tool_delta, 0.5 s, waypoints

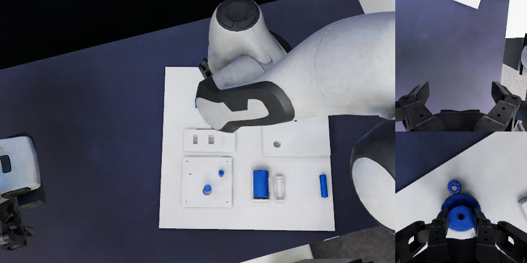R 64 944 373, 0 100 -1, 85 -1 -52, 32. L -273 686 85, 2 100 -2, 30 -3 -95, 85. Camera 990, 0 96 28, 100 0 0

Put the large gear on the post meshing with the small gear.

R500499513501500500469
